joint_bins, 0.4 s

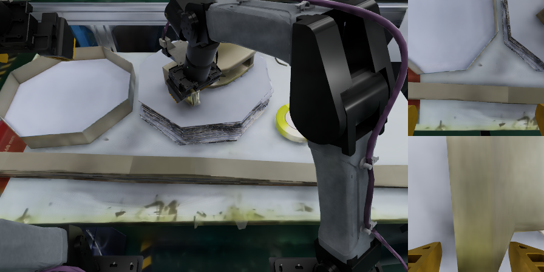R joints 34 119 102 -53 -1 -5, 398 42 105, 27 21 -94, 63 -78 1, 53. L joints 13 78 98 -84 6 10, 274 279 299, 45 0 -89, 3 -100 1, 93. Camera -81 0 551, 61 1 -80, 1 -100 0

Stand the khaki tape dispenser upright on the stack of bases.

128 128 127 129 127 127 27 128 128 128 128 128 128 255
